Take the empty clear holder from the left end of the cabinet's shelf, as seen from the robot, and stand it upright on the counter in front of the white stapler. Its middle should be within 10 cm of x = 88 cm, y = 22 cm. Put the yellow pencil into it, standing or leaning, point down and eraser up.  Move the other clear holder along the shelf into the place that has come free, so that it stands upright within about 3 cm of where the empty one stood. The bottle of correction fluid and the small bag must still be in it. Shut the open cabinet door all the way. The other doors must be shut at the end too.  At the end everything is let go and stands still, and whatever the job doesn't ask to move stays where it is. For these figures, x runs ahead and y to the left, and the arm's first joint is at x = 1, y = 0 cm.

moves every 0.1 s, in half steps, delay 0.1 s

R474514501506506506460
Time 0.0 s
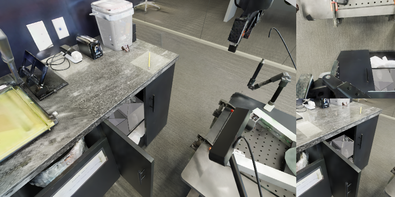C546 R569563366509599509432512428084e658484288

R446530504512514512460
R428542502517518518460
R418552500519522517460
R416552501521524519460
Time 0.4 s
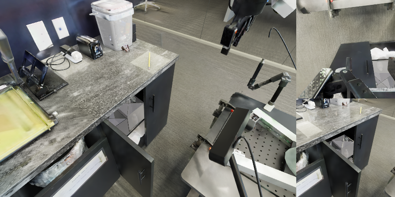C546 R562567367504599514427512432048e657483288

R418548504521524519468
R420548508521524519481
R422546514523524517500
R424546516523524517500
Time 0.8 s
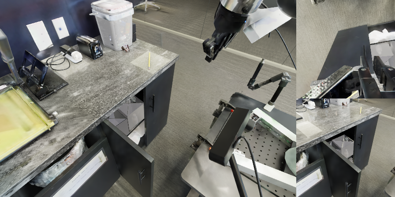C546 R549574366495597523419510442012e651482290

R424548514523524517500
R422552514521524519500
R426552514521522519500
R426556514521522519500
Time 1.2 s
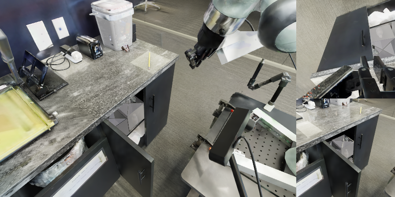C546 R537581367490593535412508453012e643481292

R426560514521524521500
R430558512519522521500
R428562512515516520500
R424562514513510518500
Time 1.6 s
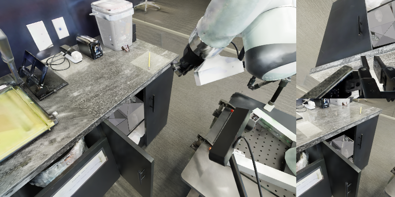C546 R527591368486587547407505463012e633481298

R424560516510506516500
R424568514506498514500
R422574512504492510500
R426574512502490508500
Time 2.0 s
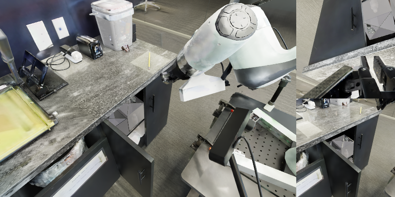C546 R519600369481582554407502464012e624482309

R430578512502490508500
R434582514504488506500
R436582512506488506500
R440586512506488506500
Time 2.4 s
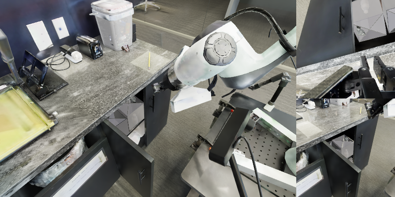C546 R511612370474580554409499457012e616487325

R440588512506488506500
R442590512508488506500
R454564511506494506500
R454564509506494506500
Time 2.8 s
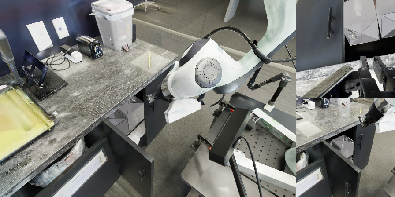C546 R504625371469578554413499451012e608495337

R452564511508492506500
R448572514510488508500
R460556511508492506500
R458564509506492506500
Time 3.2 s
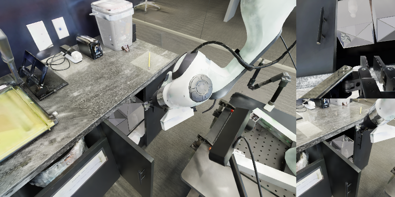C546 R499635371464576554416499446012e601502344

R454568509506492506500
R450576512508488508500
R460558509506492506500
R458564511506492506500
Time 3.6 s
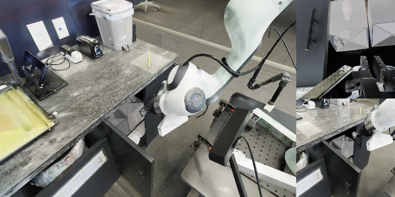C546 R494645372460574554419499441012e595511349

R452566513508490506500
R448572514510488508500
R441578518510488508500
R437582522510490510500
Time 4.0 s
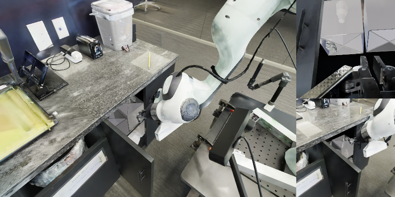C546 R489655373456572554423500436012e590520352

R439570524508492510500
R433564530508494510500
R427558538508496510500
R435542536508496510500
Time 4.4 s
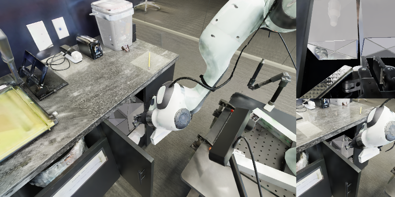C546 R482667376451568554426500433012e585532355

R433540538510496510500
R435536538508496510500
R437532538508496510500
R451522528506498508500
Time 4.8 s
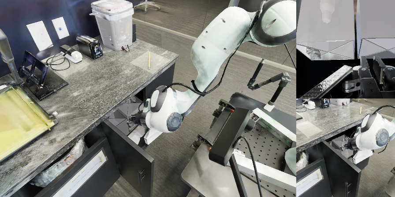C546 R474673381448565556427500432012e581542356

R457520523506498506500
R463516519504496504500
R463514517506496504500
R467512517504494504500
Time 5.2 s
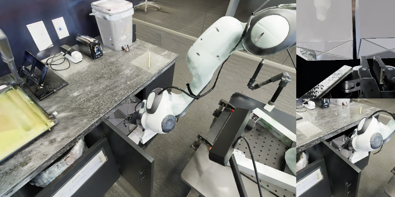C546 R469676385446562557427499432012e579549356

R470512513504494502500
R472510513504494502500
R474510513504494502500
R474508511504494502500
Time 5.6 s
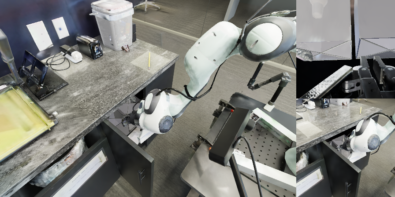C546 R466678387445560558427499432012e578553356

R476508509504494502500
R482506507504494500500
R486502502
R488500502
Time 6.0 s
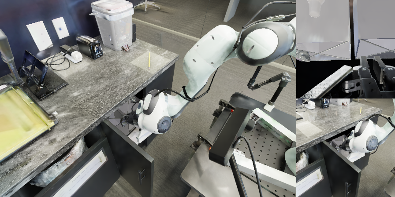C546 R464679388444559558427499431012e578556355

R490498500
R492498500
R494498500
R496500500
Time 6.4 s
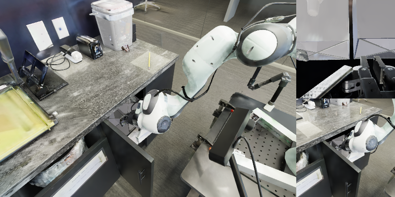C546 R463679388443559557429500430012e577556355

hold
hold
hold
hold
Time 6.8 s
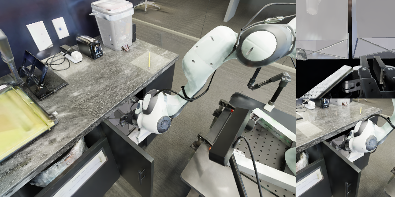C546 R463679388443559557429500429012e577557355

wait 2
R498502504
R496506510
R496508512
R496510514500502500500
R494512514
R494512512
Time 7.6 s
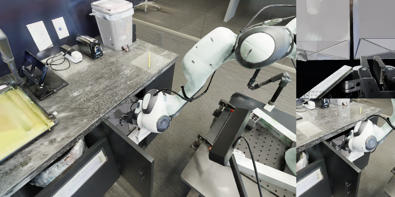C546 R462680390443559557429500430012e577558355

R494512512
R494512514
R494512512
R494512514500502500500
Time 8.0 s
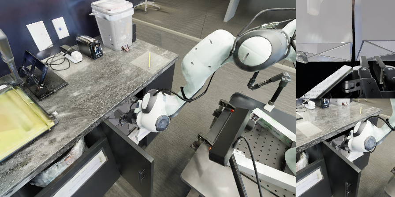C546 R462681392443559558429500430012e577561355

R492512514
R494512512
R492512512
R494512514
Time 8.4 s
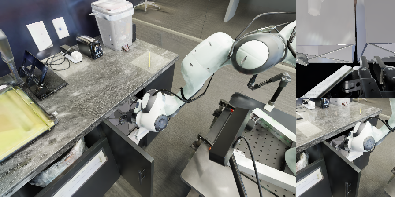C546 R461683394444559558429500430012e577563355

R494512512498504500500
R494512514
R492514512
R494514512
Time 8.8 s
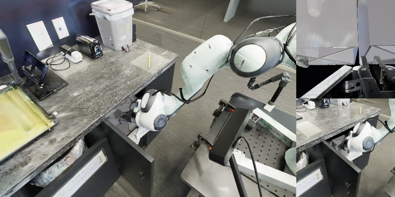C546 R460684396444559558428500430012e577566355

R492516510
R492516510
R494516510
R492516510
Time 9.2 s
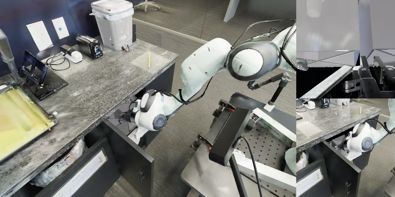C546 R459686397443558558428500430012e577569354

R492518510e491524482
R492516508e489522482
R492516508
R494518510
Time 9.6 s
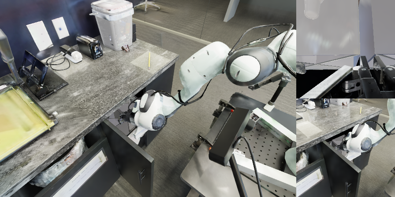C546 R458688398443558558429501429012e576572353

R496520510498506500500
R500516510496506500500
R502512508496506498500
R502508506498506498500
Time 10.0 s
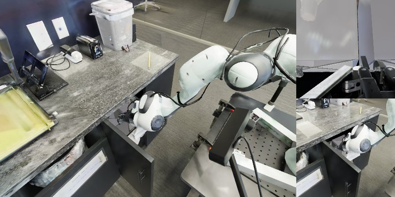C546 R457690399443558558429500430012e576575351

R502504506498506498500
R504504506498506498500
R504502504
R504502504
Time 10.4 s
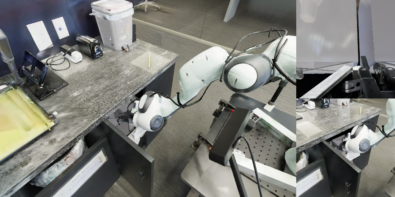C546 R457690399444559558428500431012e576576351

R504502504
R502502502
hold
hold
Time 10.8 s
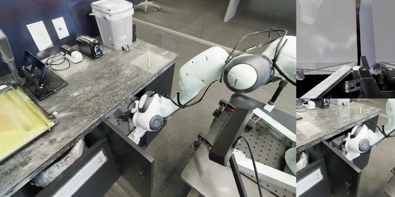C546 R457690399445559559427500431012e576576351

hold
hold
R500500500500500500488
R500500500500500500488
R500500500500500500489
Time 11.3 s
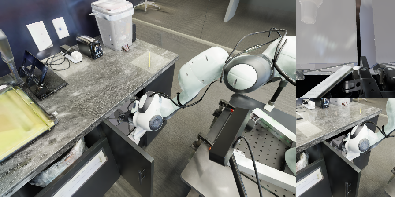C546 R458690399445559559427500431008e576576351

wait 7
R506484492498498502497
R514470484496496504497
R537468471496488506497
R559466458494480506497
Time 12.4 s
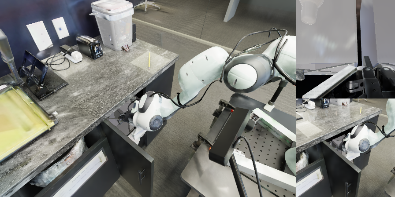C546 R458690399444559558428500431004e576575352

R581462450492482502497
R594460441488486496497
R588458443488490494497
R590456433488490490496
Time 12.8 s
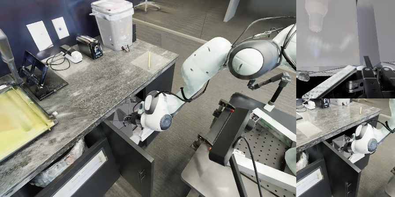C546 R467689393441562552433498426004e578564356

R592454429486492490497e520374509
R586452437486494490497
R590446439484498486497
R592440443479500483497
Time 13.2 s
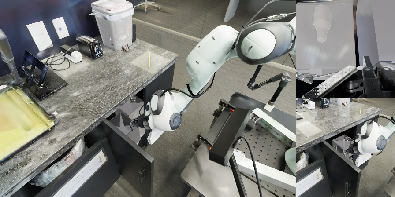C546 R476688385443567547435498424004e579554357

R587438451479500483497
R591416457481500481497
R597400463483500480497
R599370479486502484497
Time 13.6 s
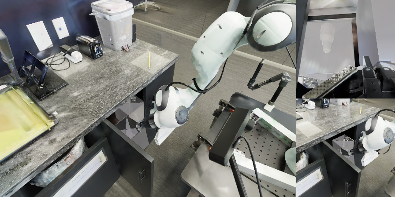C546 R485684377450577540435496424004e581542357

R600346493490502488497
R582370502494502492497
R584364505496504494497e571364474
R586360505496504494497e577366464
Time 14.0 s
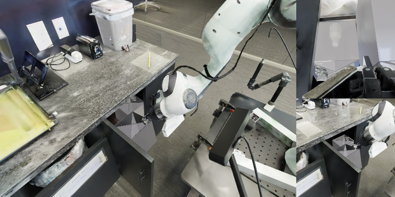C546 R494668377454581536434496425004e587526354

R592350503494504492497
R576378500496504494497
R578370504498504494497
R578362502496506494497
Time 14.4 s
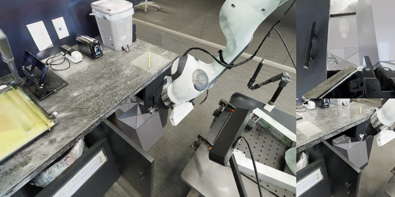C546 R502652379457584535432496426004e595512350

R582348502496504494497
R566376500
R562364498504504502497
R560358494506508506497
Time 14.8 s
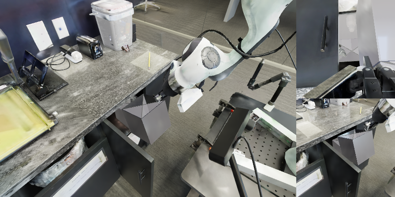C546 R509636381460585534431496428004e603500342

R554342494508508508497
R552326496510508512497
R546362495508506510497
R546360495510506510497
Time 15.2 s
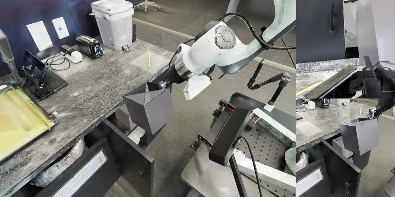C546 R513617383459583538429497430004e612491332

R546358495510506512497
R540348499512508512497
R536340505514508514497
R518352511514508516497
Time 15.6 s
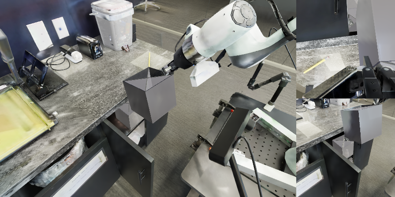C546 R515599384457579543427497432004e622484321

R501372518516508514497
R475410527514506514497
R449440534512504512497
R443460532508504510497
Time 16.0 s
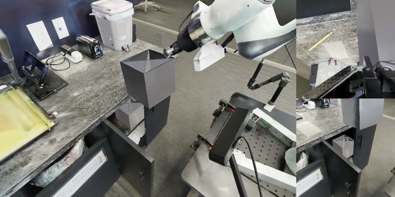C546 R513583387453573549425497434004e629482314

R427478536508502510497
R415490539506502510497
R403496543508502510497
R421496536506502510497
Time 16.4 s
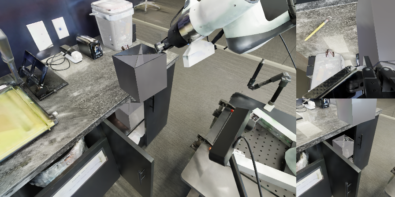C546 R505581392452570552425498434004e624483318

R417494537506502510497
R415492539506500512497
R407490545508500512497
R425488536508502512497
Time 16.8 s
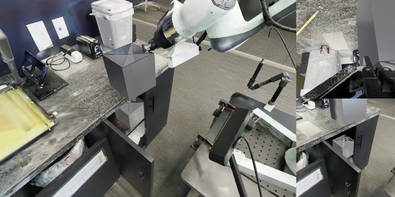C546 R494583397450568553425498434004e616487326

R421490538508502512497
R415490539508502512497
R407488543508502512497
R423486536506500512497
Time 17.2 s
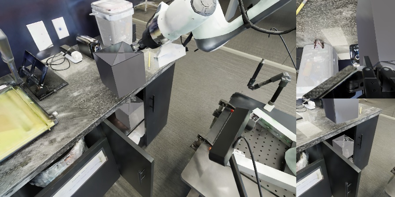C546 R484585402449566555425498434004e609492332

R419490538506500512497
R417492543508500512497
R409494547510502512497
R411504549508502512497
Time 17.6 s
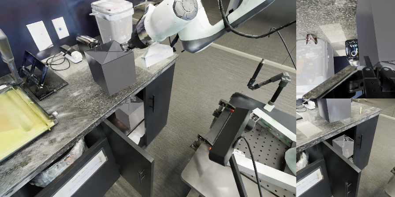C546 R473586407447564557426498433004e602498337

R419512548506500512497
R431514544504500510497
R445510542504500508497
R459498531504500508497
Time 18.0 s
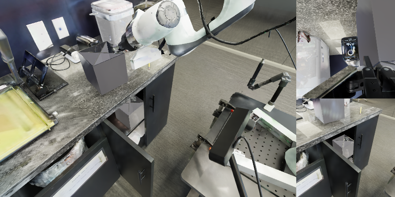C546 R464591412447562558425497433004e595506342

R469494523506500506497
R476490517506500504497
R480490515506500504497
R482490515506498504497
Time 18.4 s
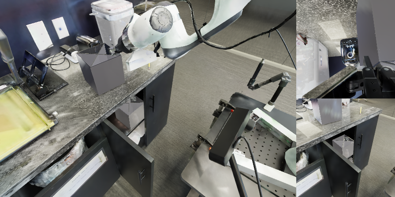C546 R460595415446562558425497434004e591511345

R484492514508498504497
R486496514508498502497
R486500512506498502497
R490502510
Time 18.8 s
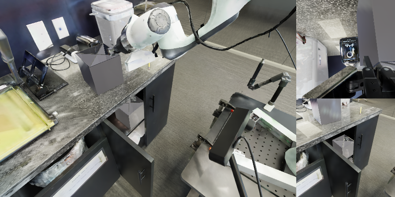C546 R458596416446561558425497434004e590513346

R492502508
R494502506
R496502506
R498502504
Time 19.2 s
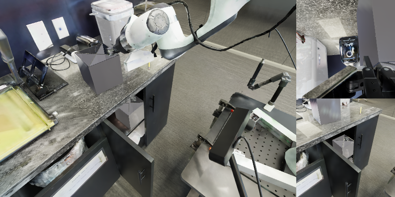C546 R457596417446560559425497434004e590514346

R498502504
R498502504
R498502504
hold
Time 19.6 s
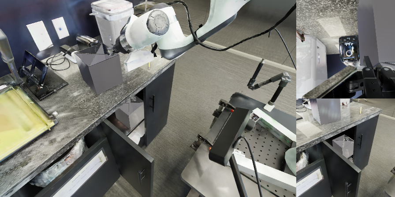C546 R457596417445560559426498433004e589514346

hold
hold
hold
R502502500500502500514
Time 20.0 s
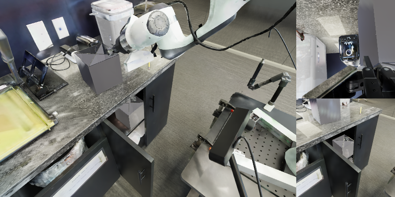C546 R457596417445559559426499433004e589514346

R502502500500502500509
R502502500500502500509
hold
hold
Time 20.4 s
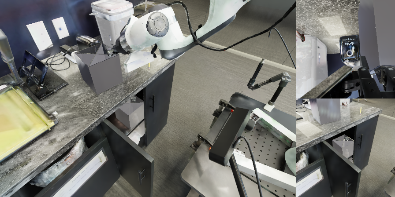C546 R457596417446559560425498434013e589514346

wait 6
R508476492
R514454486
R535448465498494498500
R560450448498488496500
R568466446496486492500
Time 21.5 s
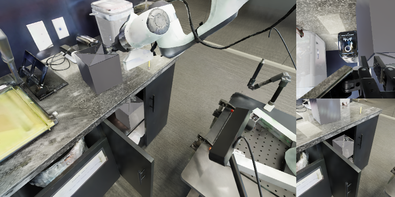C546 R457592416444558560426498433012e591512345

R584478439494482490500
R592488435494478490500
R598492427494476490500
R580494444496480492500
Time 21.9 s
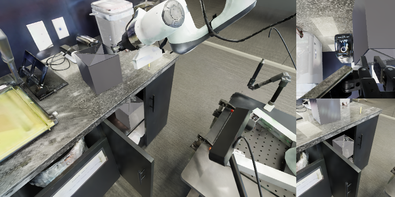C546 R465589408441560554432499427012e597504341

R582498441496482492500
R582502435494480492500
R582506433492478492500
R584518435492480492500
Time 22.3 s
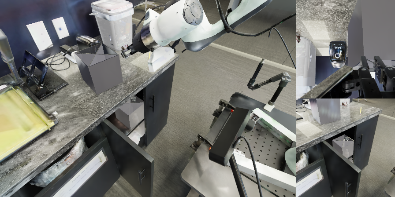C546 R474590400439564547440501420012e603498339

R586528439494484492500
R574528448494488494500
R565542452492494496500
R557554456494498498500
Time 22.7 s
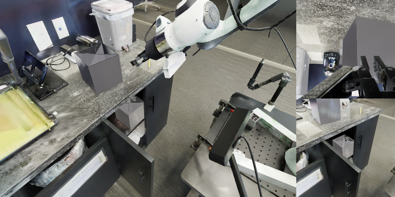C546 R484595393438567541447502415012e607495337

R551560460494500498500
R545570469494502496500
R539580475494502496500
R535590479494504496500
